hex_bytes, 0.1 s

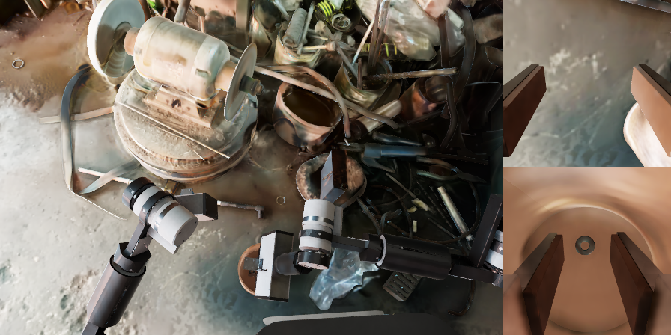R 49 880 81, -31 95 4, 13 0 99, 25. L -87 817 196, 24 97 10, 97 -25 4, 48. Camera 950, 5 93 38, 100 -5 0

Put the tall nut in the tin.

800800800800800800B078008008008008008005F6
